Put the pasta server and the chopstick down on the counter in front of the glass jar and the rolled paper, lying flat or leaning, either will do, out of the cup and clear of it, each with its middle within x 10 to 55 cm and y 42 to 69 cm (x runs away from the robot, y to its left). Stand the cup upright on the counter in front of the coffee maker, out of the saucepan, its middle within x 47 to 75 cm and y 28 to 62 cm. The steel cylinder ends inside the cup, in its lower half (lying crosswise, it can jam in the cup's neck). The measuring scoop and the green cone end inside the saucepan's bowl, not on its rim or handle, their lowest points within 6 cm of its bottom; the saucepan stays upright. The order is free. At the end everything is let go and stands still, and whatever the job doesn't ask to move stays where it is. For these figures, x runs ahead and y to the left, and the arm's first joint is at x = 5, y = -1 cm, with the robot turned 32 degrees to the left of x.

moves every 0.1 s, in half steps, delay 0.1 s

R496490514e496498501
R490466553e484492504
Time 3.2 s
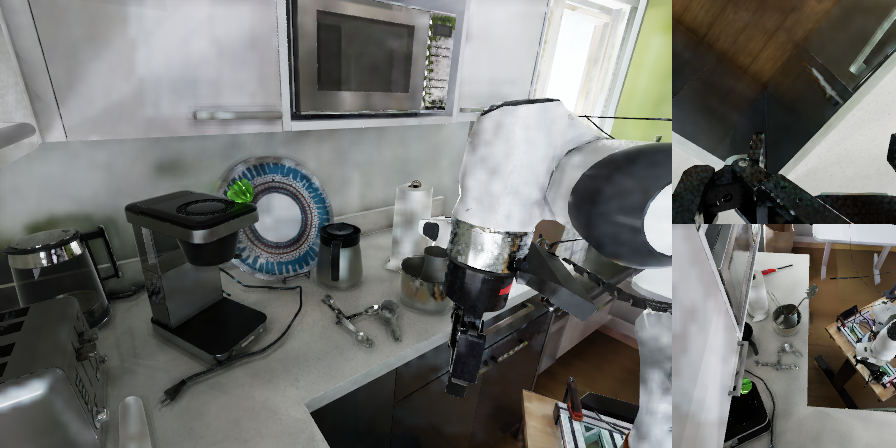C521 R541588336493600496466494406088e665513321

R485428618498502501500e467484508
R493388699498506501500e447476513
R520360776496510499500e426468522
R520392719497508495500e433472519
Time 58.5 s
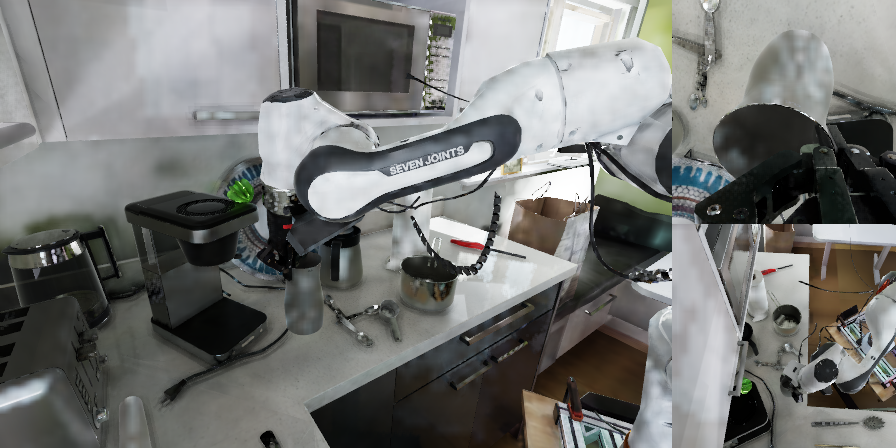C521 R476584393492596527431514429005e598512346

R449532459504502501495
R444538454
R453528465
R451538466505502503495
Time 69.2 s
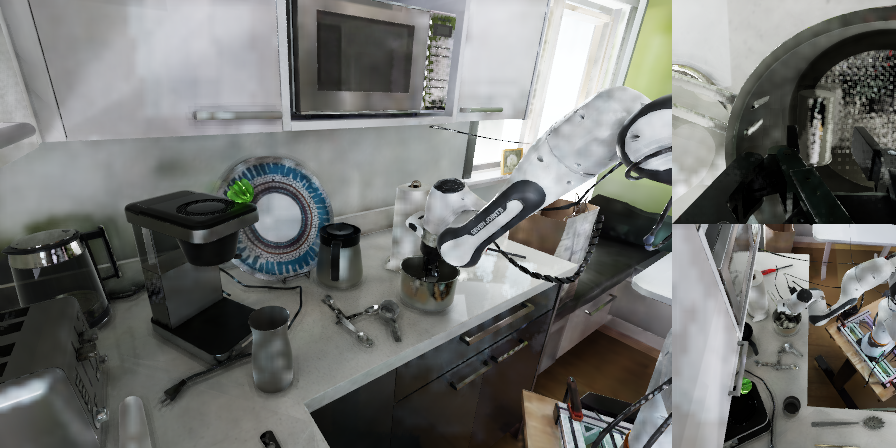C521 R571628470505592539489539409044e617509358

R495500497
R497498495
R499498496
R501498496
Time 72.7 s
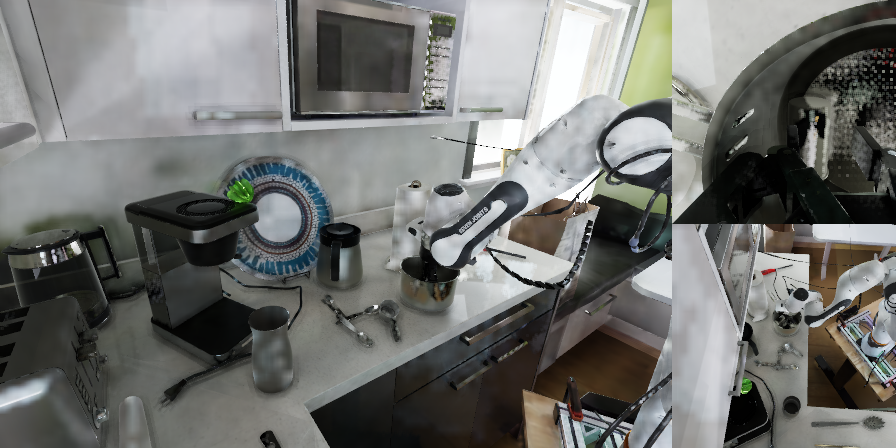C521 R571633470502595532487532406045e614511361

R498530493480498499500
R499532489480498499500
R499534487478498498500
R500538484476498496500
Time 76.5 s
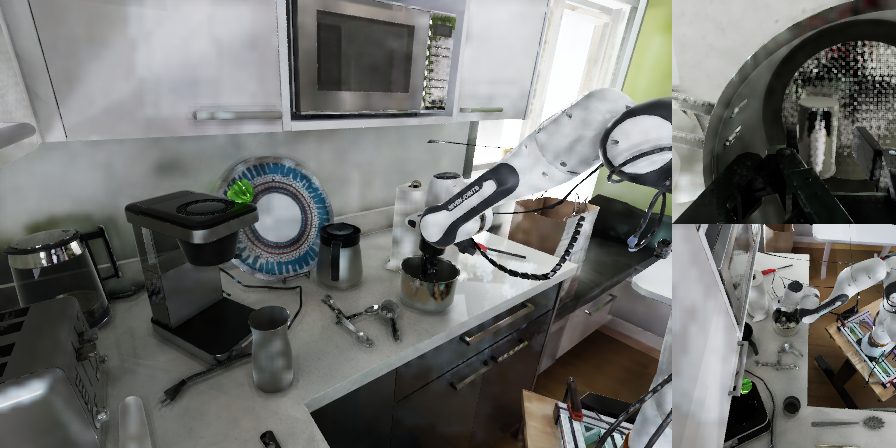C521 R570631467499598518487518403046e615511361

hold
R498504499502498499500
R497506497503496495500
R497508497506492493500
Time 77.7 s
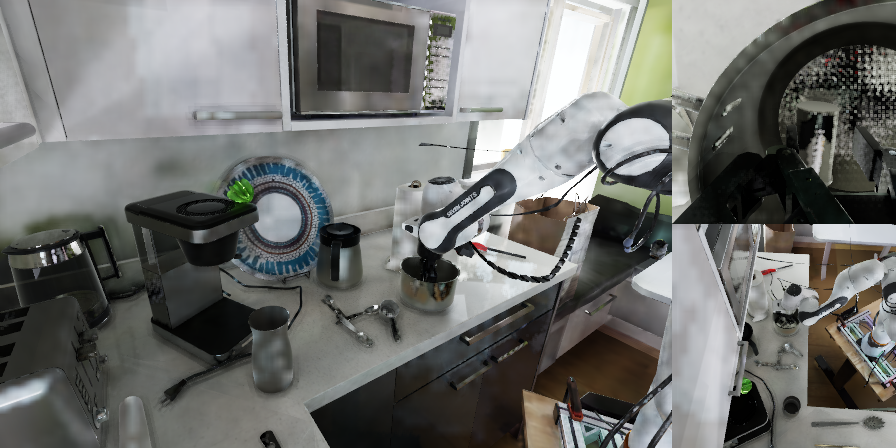C521 R570634467503598519492519402046e613512363

R496520507506500502500
R497516505506500502500
R497512505506500502500
R497508505506500502500
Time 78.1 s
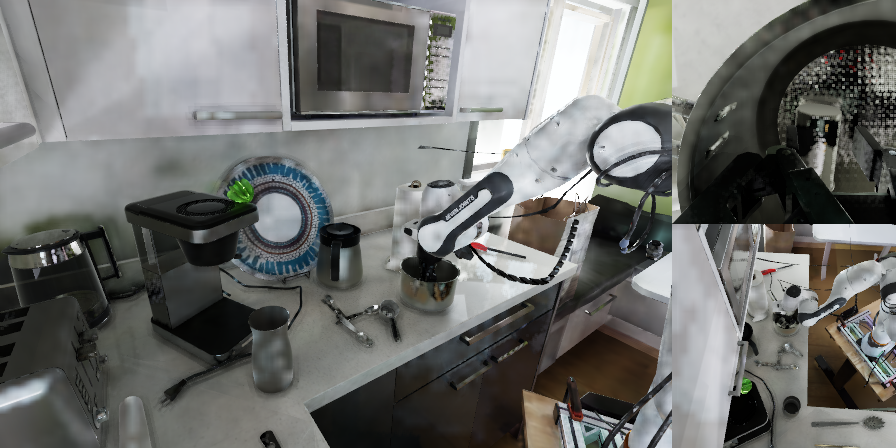C521 R570636467503598519492519402046e613512364

R497506503506500502500
R497506503506500502500
R498506501
R500504500
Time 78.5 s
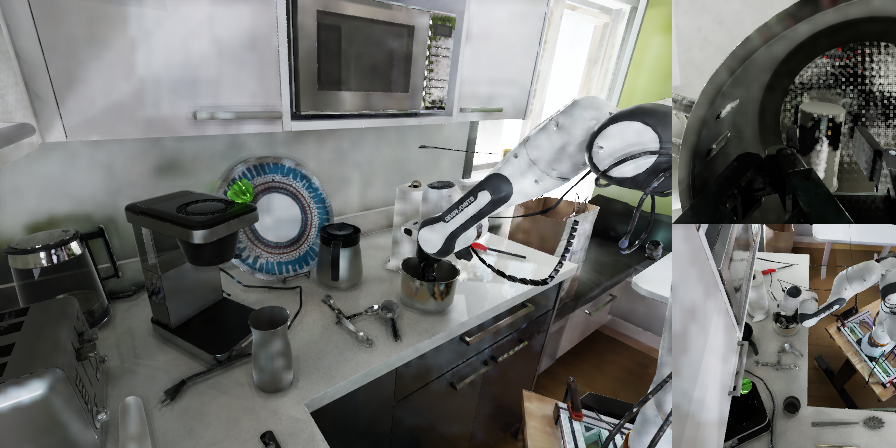C521 R569636468502598520492520402046e612512364

hold
hold
hold
hold
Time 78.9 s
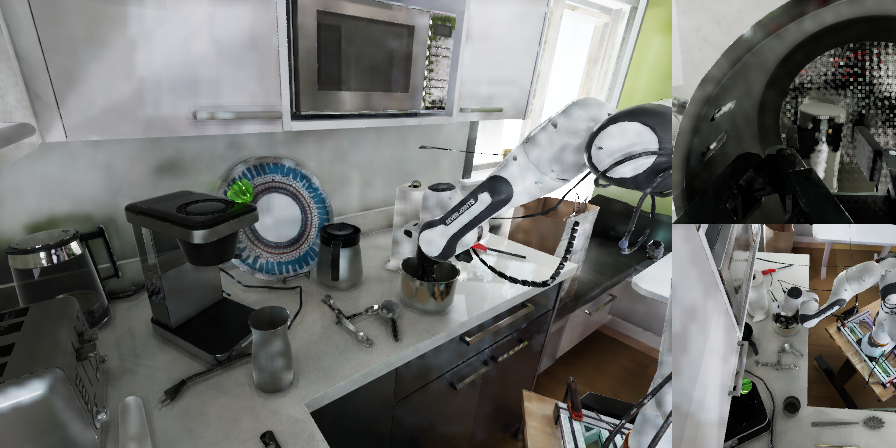C521 R569637468502598521492521403046e612512364

hold
R500498500500500500460
R500498500500500500460
R500498500500500500460
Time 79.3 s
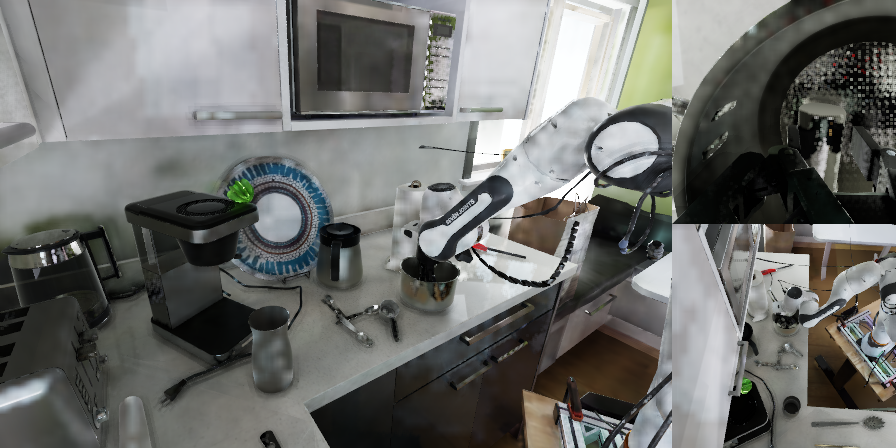C521 R569637468502598521492522403038e612512364

R501498498500500500466
R501498498500500500466
R501498498500500500466
hold
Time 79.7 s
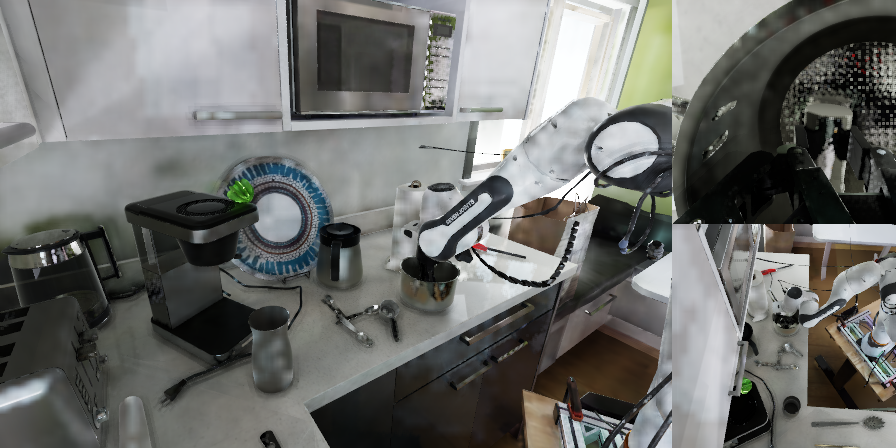C521 R569637468502598522492522403033e612512364

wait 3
R500476494
R499452489
R499412473494500500490
R504382455487500501490
R506362438475500502490
R506354425466500503490
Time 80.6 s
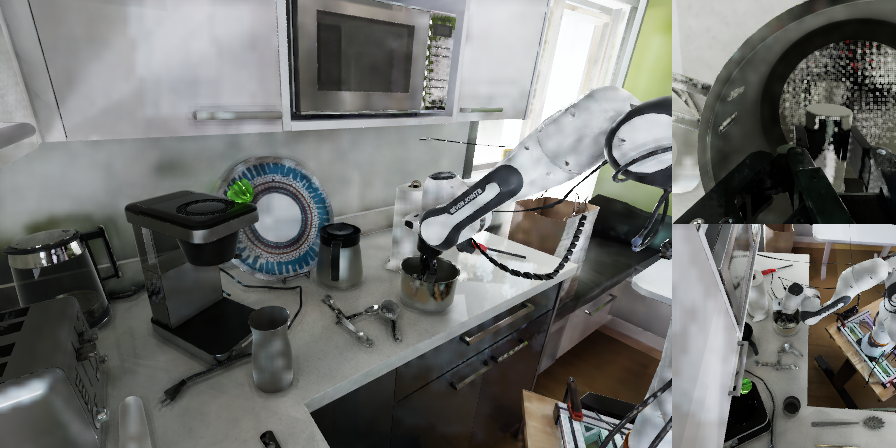C521 R569627465503598519491520402033e616510359

R501374428464498505490
R496396439465494505490
R490438460476494506490
R487470478484494504490
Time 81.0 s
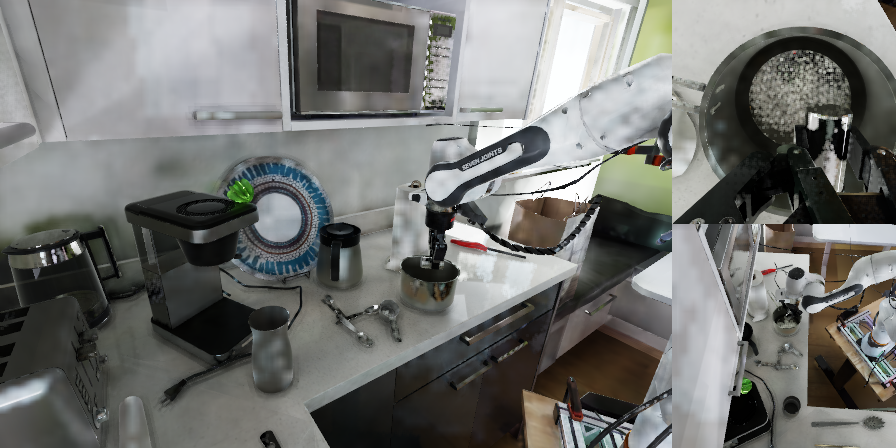C521 R571608456502600505489506401033e623506351

R488492491489494503490
R489498493491492504490
R489498495491492504490
R488498497493492504490
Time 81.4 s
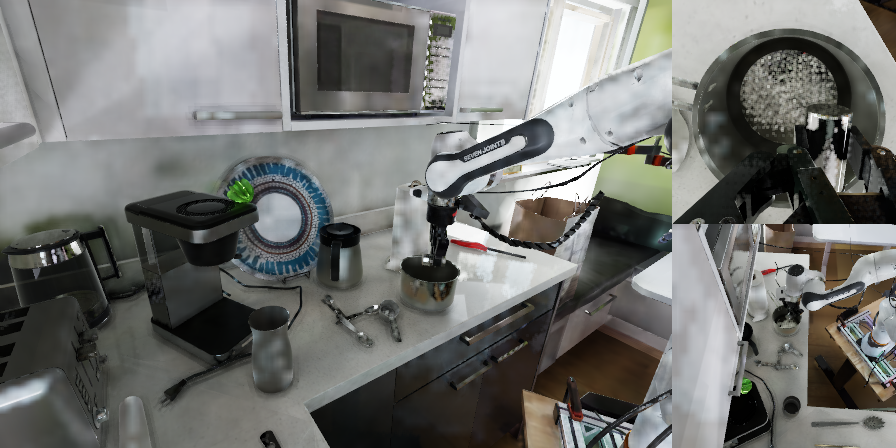C521 R571606454502600502489503401033e623506350

R489498501493494502490
R493498504
R497500505
R500502506
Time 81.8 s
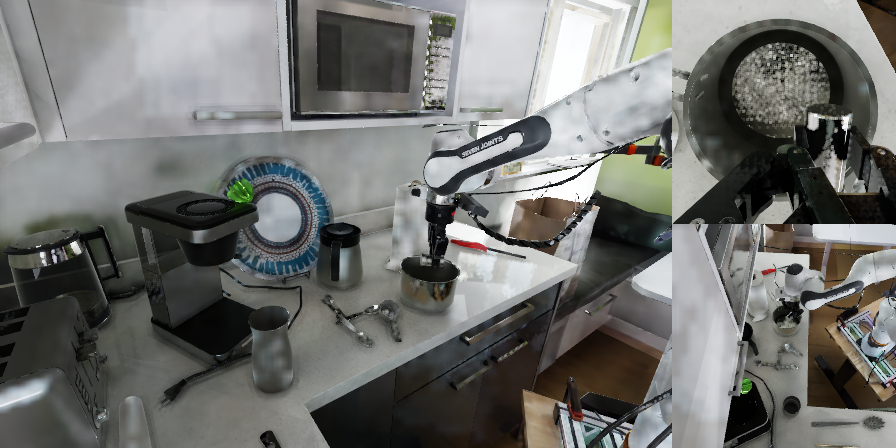C521 R570606453500600499492499400033e623506351

R501502504
hold
hold
hold
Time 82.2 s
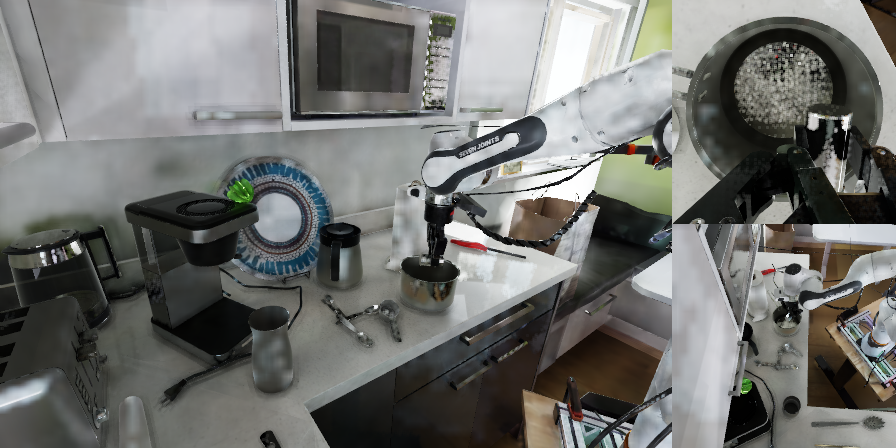C521 R570606454501600499492499400033e622507352

hold
R501498496
hold
hold
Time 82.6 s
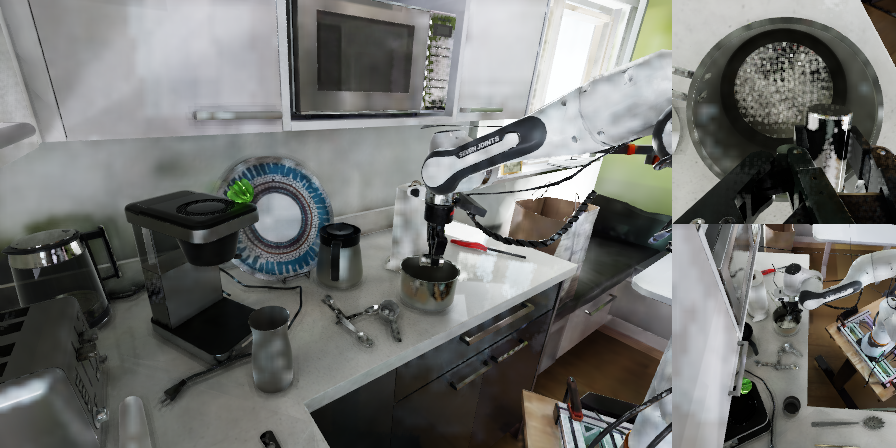C521 R570606454500600499492499400033e622507352

hold
hold
hold
hold
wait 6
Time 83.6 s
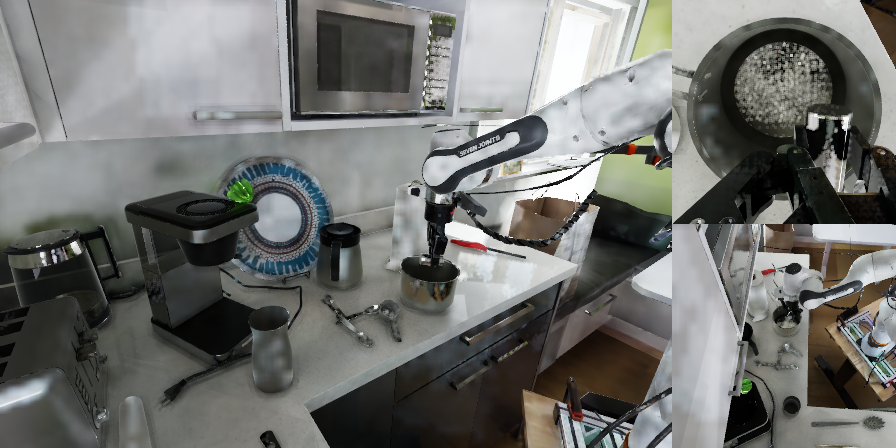C521 R570606454500600499492499400033e622507351

hold
hold
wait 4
R478500490502510501490
R457500476502518501490
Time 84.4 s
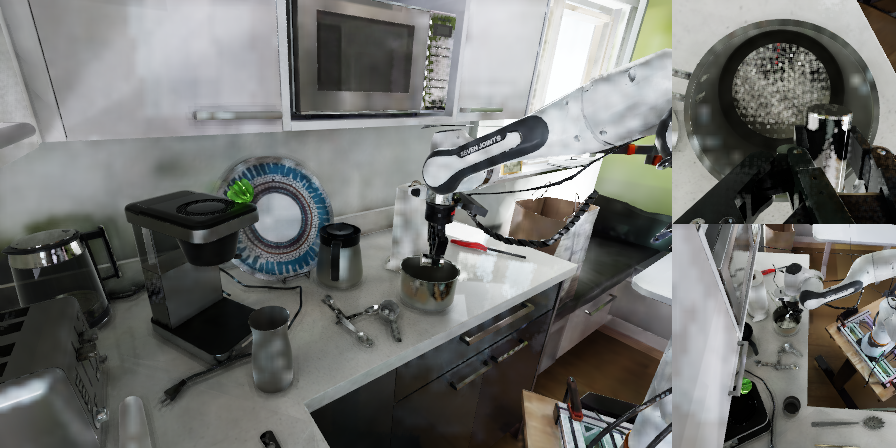C521 R570606453500600499492499400033e622507351

R431500463502526501490
R417500455502530501490
R410502451502532501490
R435502466502526501490
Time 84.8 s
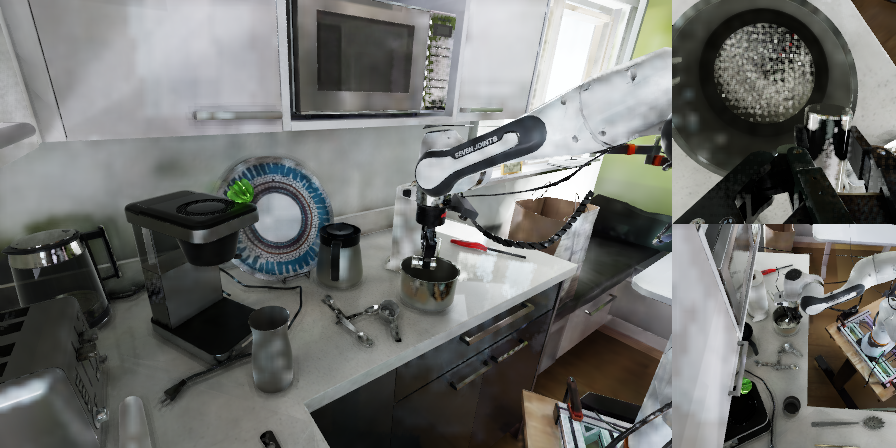C521 R561606448501600499481499402033e621507350

R435502466502526501490
R432502467502530501490
R421502462502534501490
R432502469502526501490
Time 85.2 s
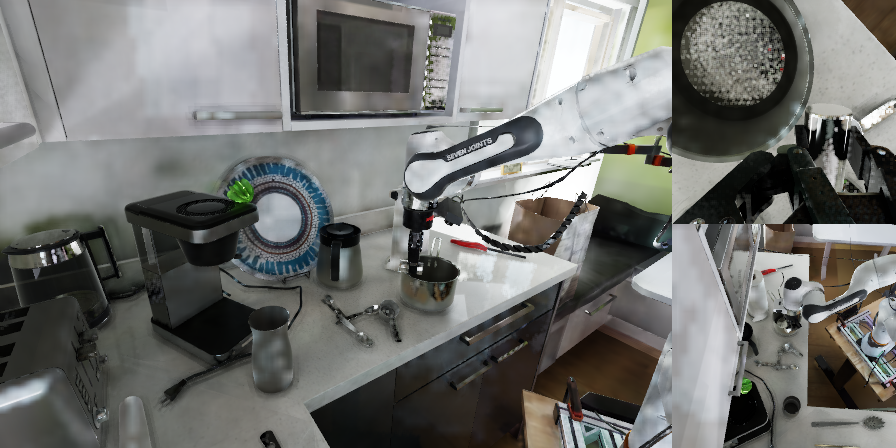C521 R552606442501600499468499405033e620507349

R425502470502528501490
R421502471502530501490
R411502468502534501490
R425502480502528501490
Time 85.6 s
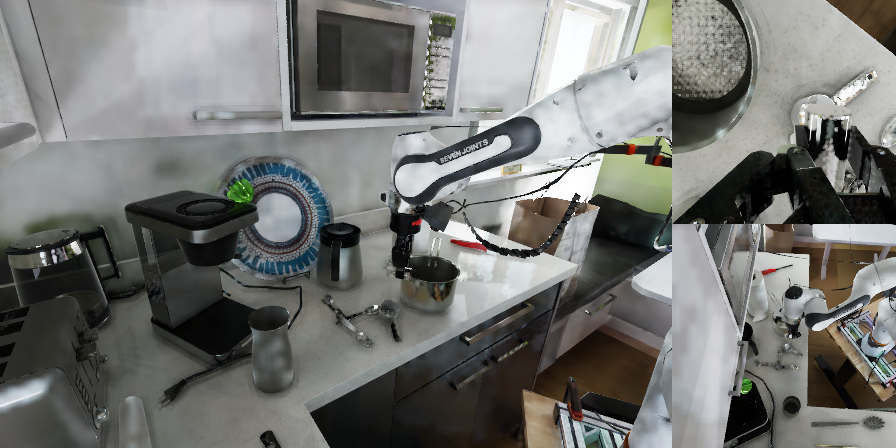C521 R543605434501600499456499410033e618507348

R419506478502528501490
R415508477500530500490
R406508473500534500490
R418508480500528500490
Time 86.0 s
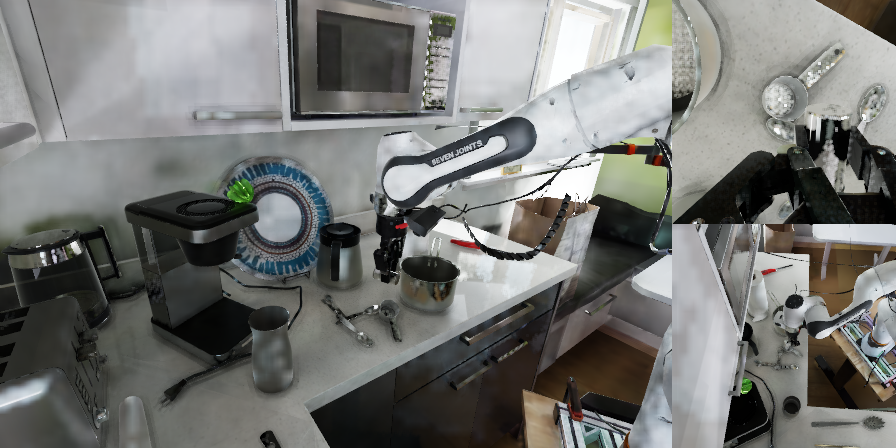C521 R533605429500600499444500417033e616507348

R417508478500528500490
R414508475500530500490
R405506468500534500490
R419508476500526500490
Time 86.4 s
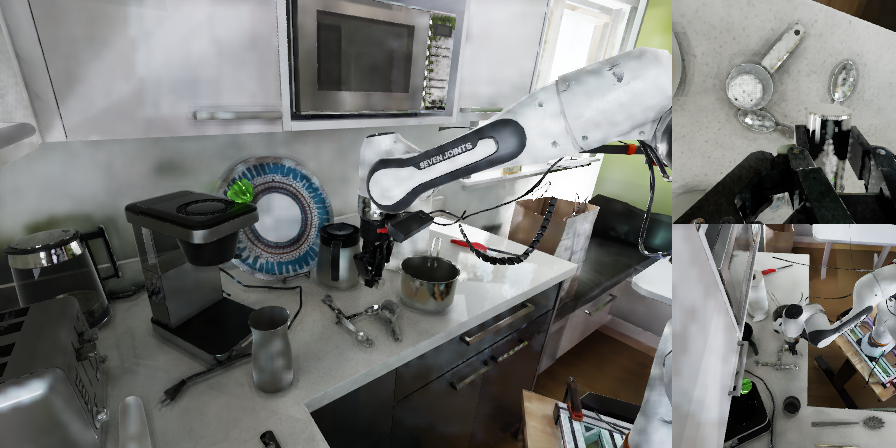C521 R523605423500600500433500425033e613508349

R416508473498528499490
R414510473498530499490
R405512468499534498490
R424512476499526498490
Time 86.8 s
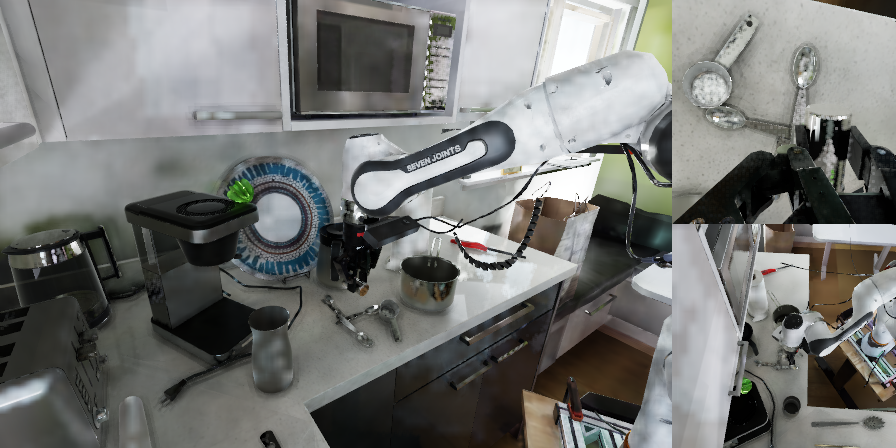C521 R512605417499600500424499435033e609509350

R426528476499530498490
R428542477499536496490
R442538486499530496490
R447558490501532498490
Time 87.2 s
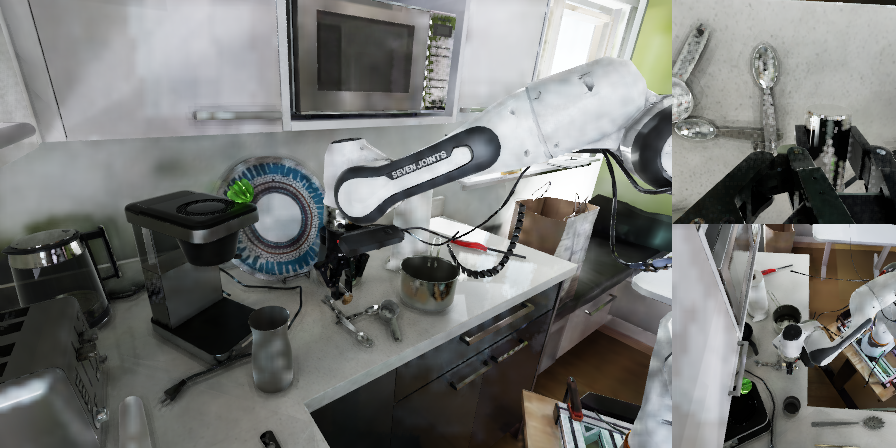C521 R504608412499600499415498447033e604511352

R455574498501534498490
R465592505502536499490
R473606507502536499490
R480612507502536499490
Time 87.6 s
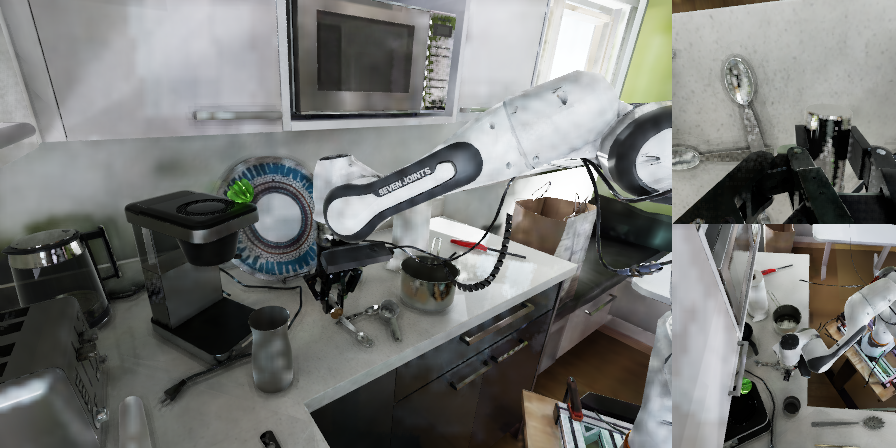C521 R499616410499600498408498461033e599514354

R486606507502534499490
R488580507504524499490
R490562506504518499490
R490552506504514499490
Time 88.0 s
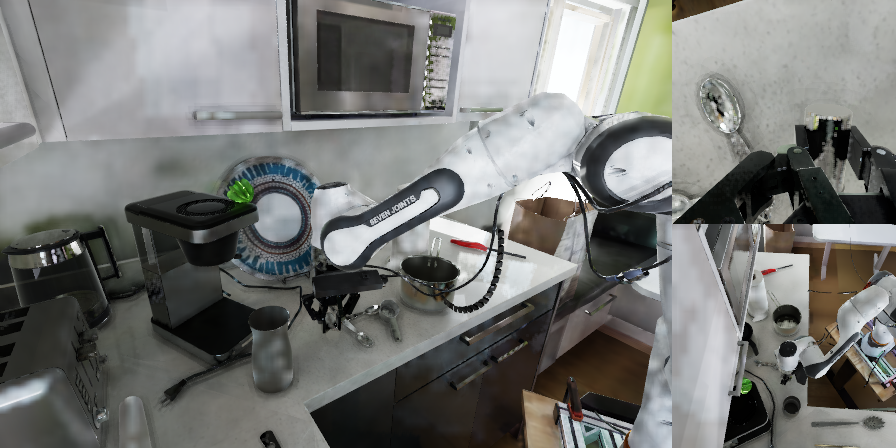C521 R498630410500600498403499475033e594517357

R490546506504510499490
R492546506504506499490
R492538506504504499514
R492528506504504499512
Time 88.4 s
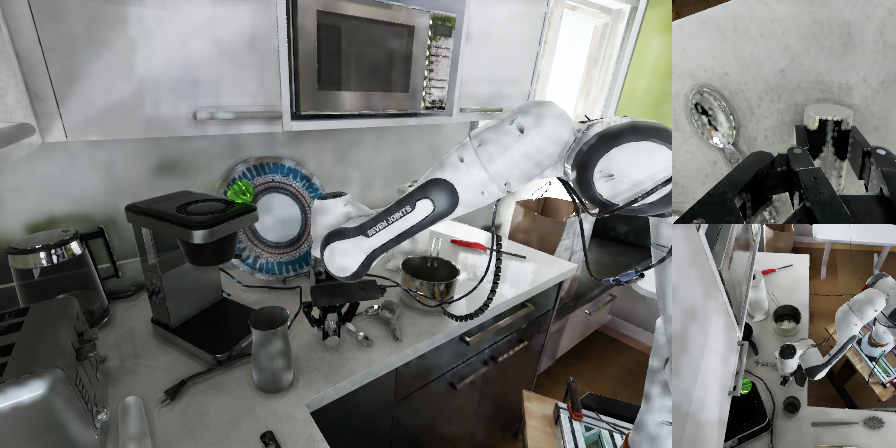C521 R498635410499600498402499478033e593518358

R490520506504504499512
R490516506504502499507
R493514504
R493514504
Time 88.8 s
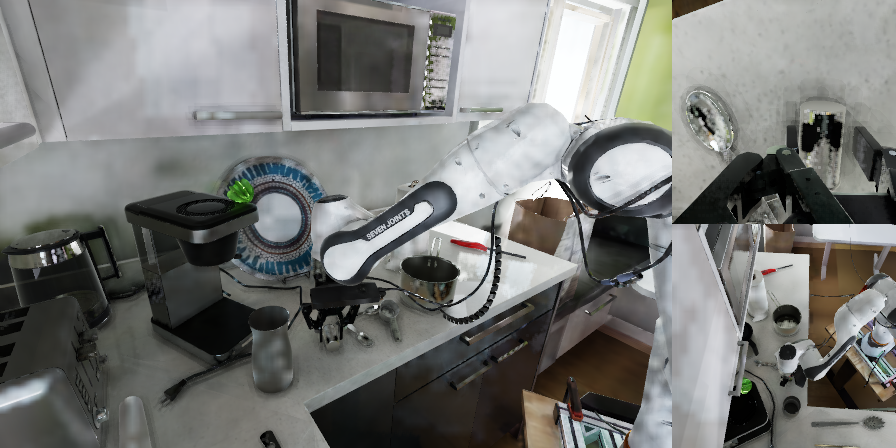C521 R498636410499600498402499479045e592518358

R493514504
R495514505
R497508505
R498504506
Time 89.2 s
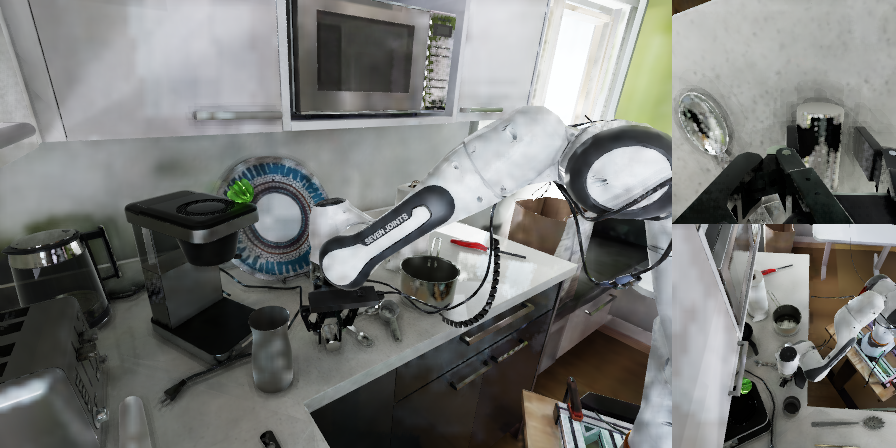C521 R497638410500600499402499480045e591519358

R497498503
R498494501508500502500
R498494499515500504500
R502496494530500506500
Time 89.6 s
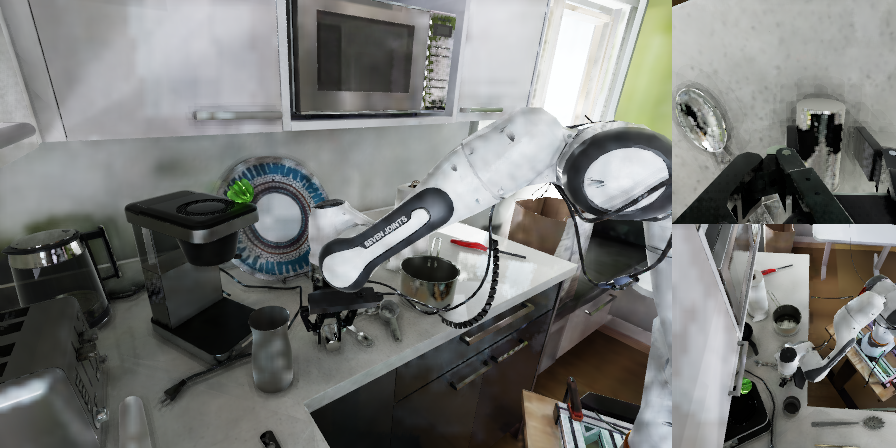C521 R497638412499600502402500480045e590519357

R507496488539500508500
R516494479545500510500
R521488475546500512500
R526486474546500512500
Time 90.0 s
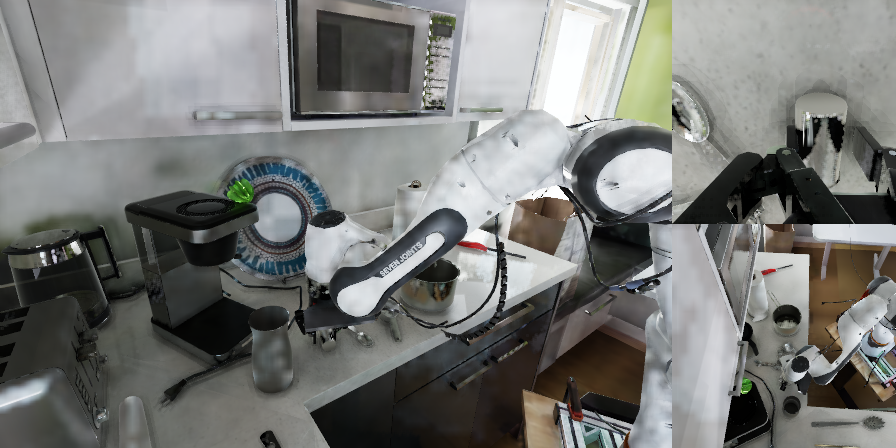C521 R494639413496597523402501479045e590518354

R529484477546500512500
R529486477546500512500
R527488478546500512500
R524492480546500514500
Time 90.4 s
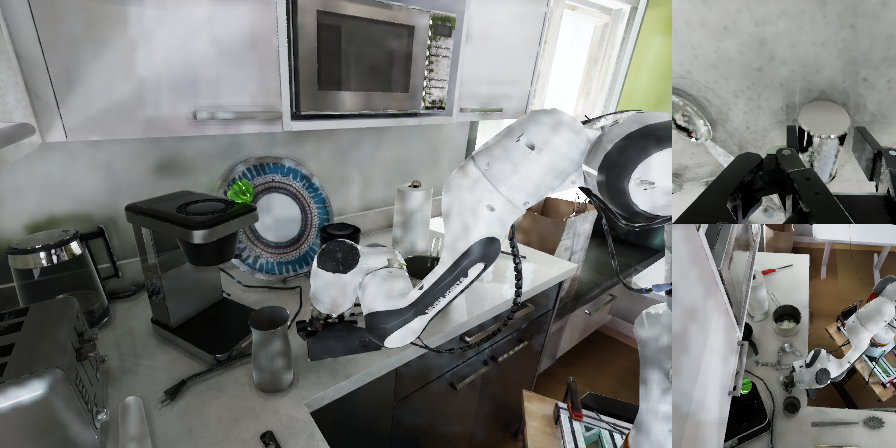C521 R494638411490587549402501479045e592516348

R524492481546500514500
R525494484546502512500
R526492488547504510500
R521492491542504507500
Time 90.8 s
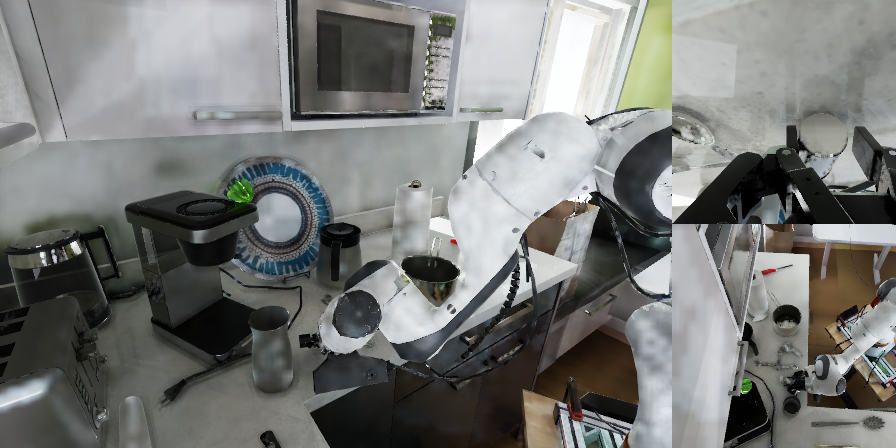C521 R495637409483571569403499478045e591516344

R518496494536504505500
R517498498522504502500
R518500503512504501500
R519500505506502500500
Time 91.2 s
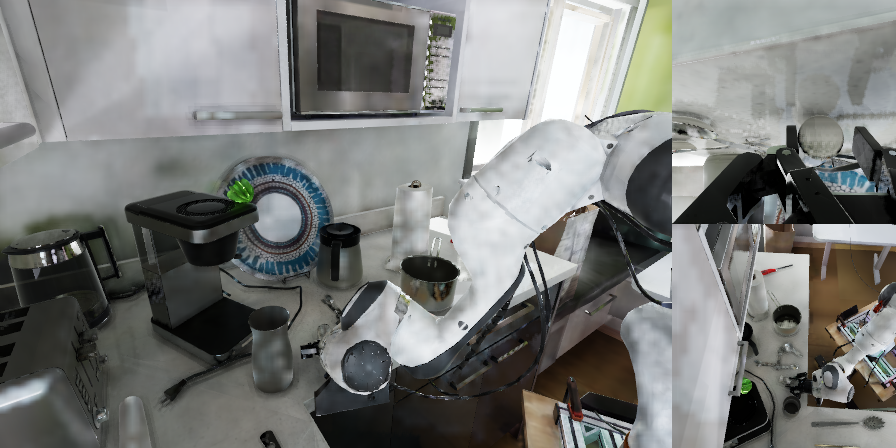C521 R495637407481558579402498478045e589516340

R519498507
R519498505
R520500503
R516500500
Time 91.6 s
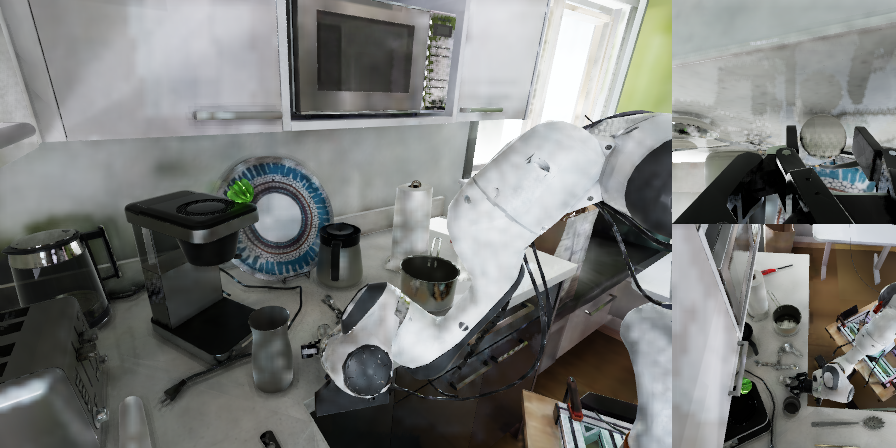C521 R496637408481557580402498479045e589516340

R513498499
R507496498
R505494497
R503494497
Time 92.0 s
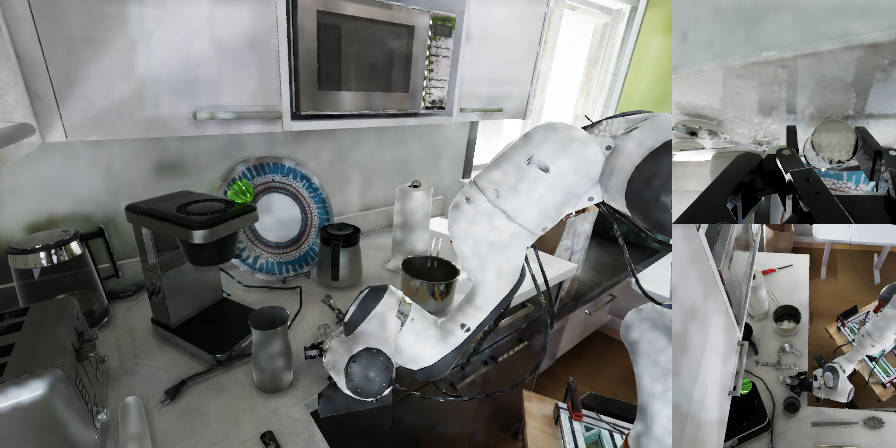C521 R497637408482556581402500479045e589516340

R501494496
R501496498
hold
hold
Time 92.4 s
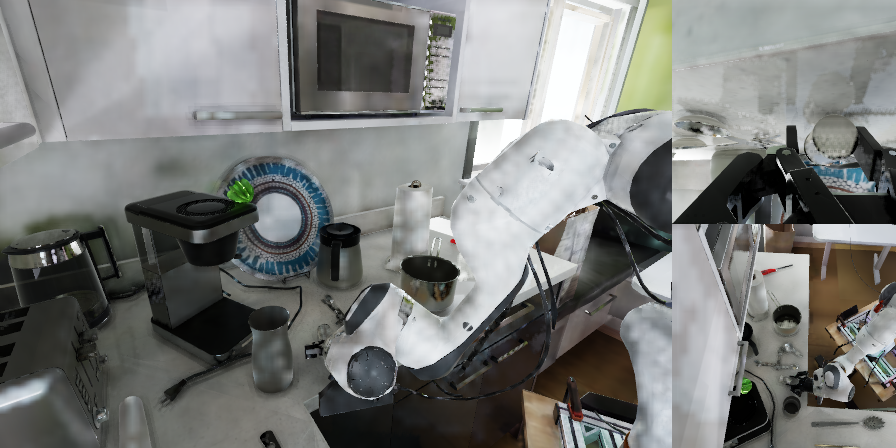C521 R498636408482556581402499479045e590516340

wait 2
R493502504
R485502510
R485502510501500498460
R485502510501500498460
R487504509501500498460
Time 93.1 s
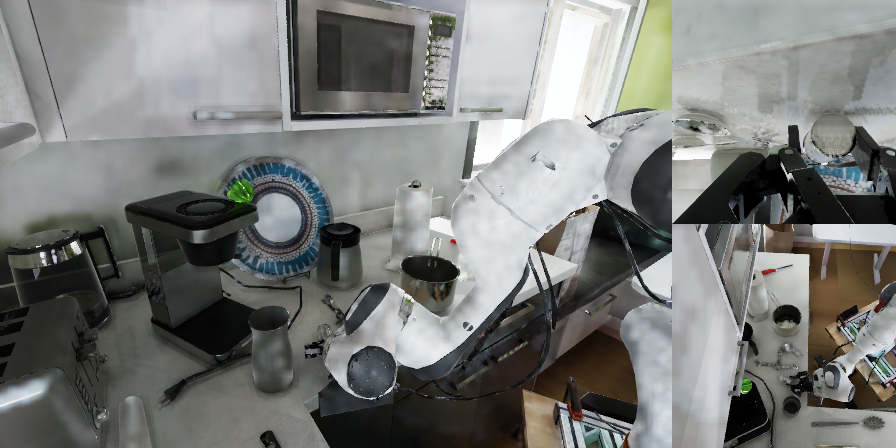C521 R497636408482556581402499479038e590516340

R489506510501500498467
R489506510501500498468
R489506510501500498468
R492506508
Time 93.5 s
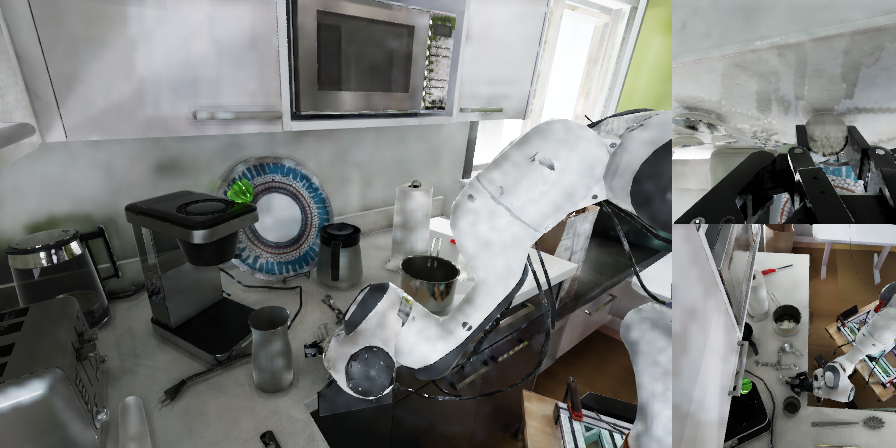C521 R497636408482556581402499479032e590516340

R494506507
R497506503
R500506500
R503482497
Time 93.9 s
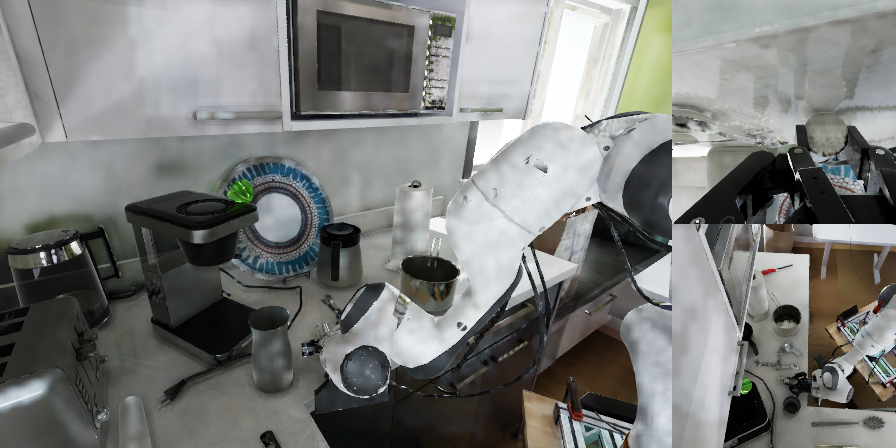C521 R495636410482555581402499479032e588517340

R503458495
R502414492488500497490
R500374492482500497490
R499348487470500496490
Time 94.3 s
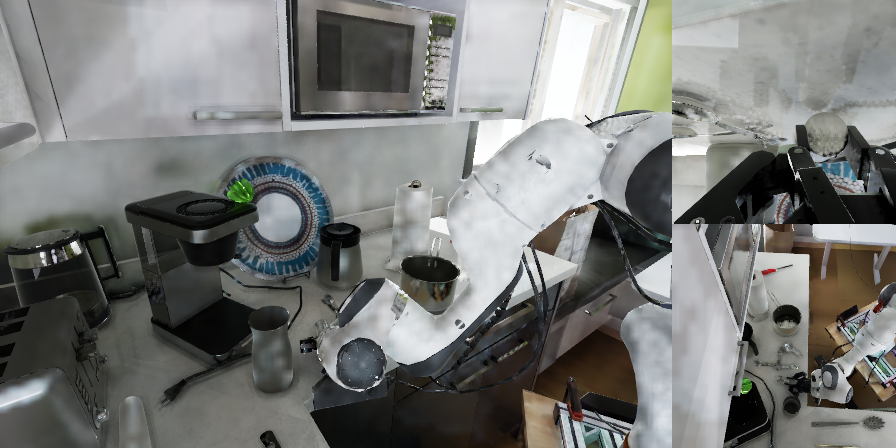C521 R495632410484557580402501480032e591515340

R498340483458498495490
R500346477450496495490
R497356474447496496490
R494364476450494495490
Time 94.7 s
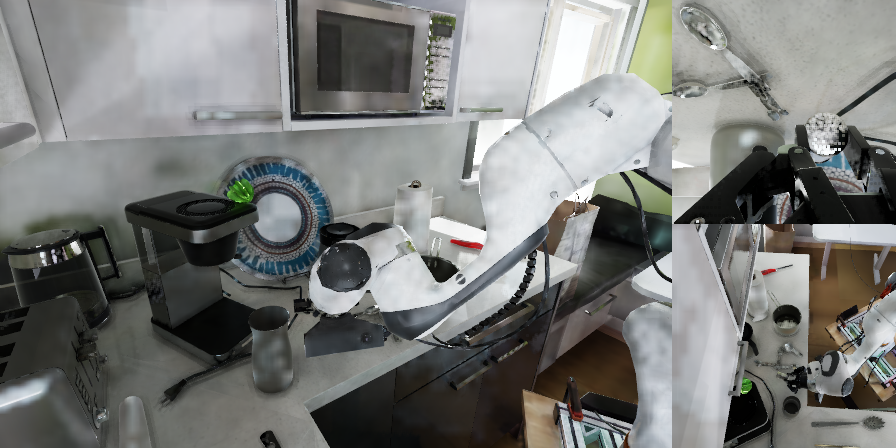C521 R493611409488573568402501481032e603510341

R494372476450496493490
R495392478458496493490
R495408480465498493490
R498442485479498494490
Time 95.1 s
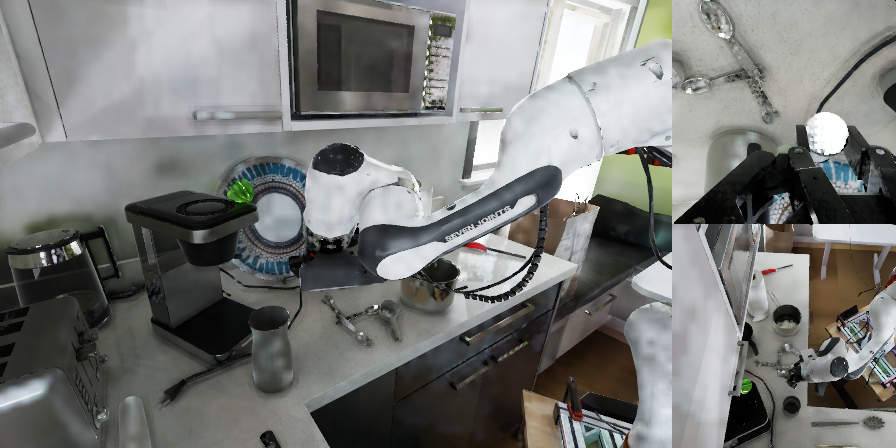C521 R492593406489587547402499480032e610507342

R501468490488500497490
R502486492
R504496493
R505496495
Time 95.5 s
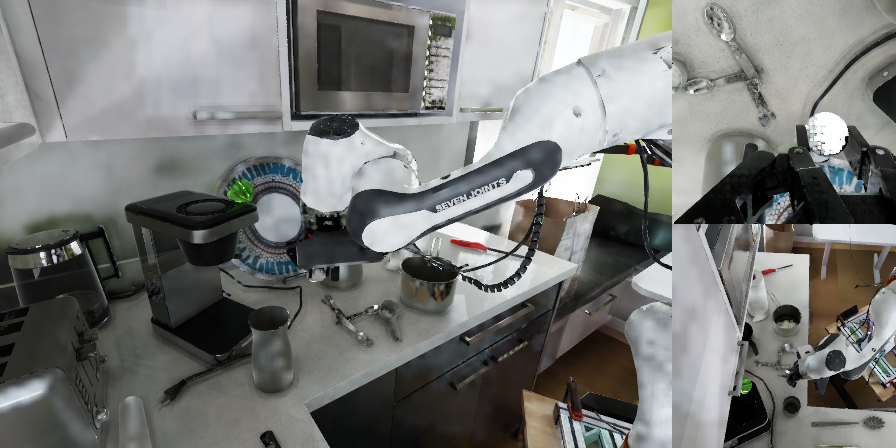C521 R491588405490590542402499479032e610507342

R505494497
R504494499
R502492499
R502494499
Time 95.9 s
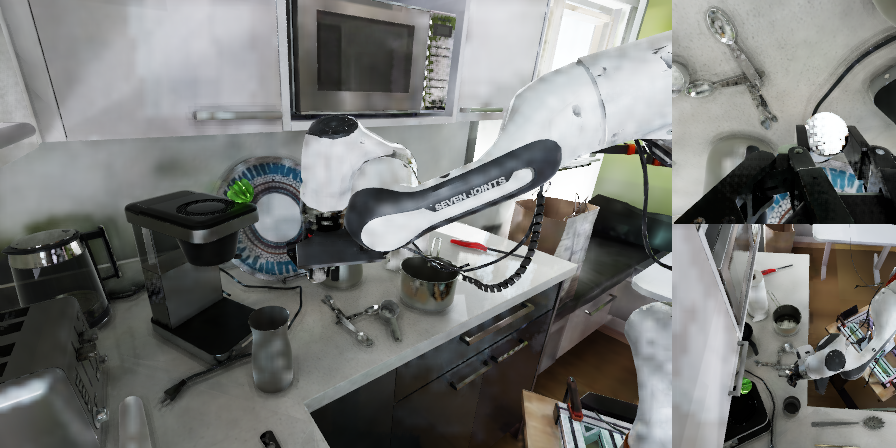C521 R492588405491591541402499479032e610507342

R502496499
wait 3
R500498500498502499490e498500499
R492492500492510500490e485504502
R480486497484520500490e463512507
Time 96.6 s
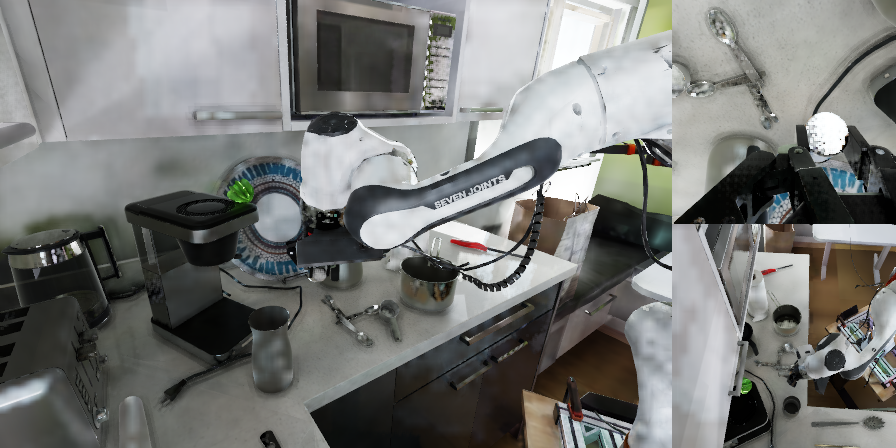C521 R492587405491591540402499480032e610508342

R461482492473528499490e438522515
R440482484463534498490e413534524
R423486471451538497490e391546535
R410488457442538499490e379558549
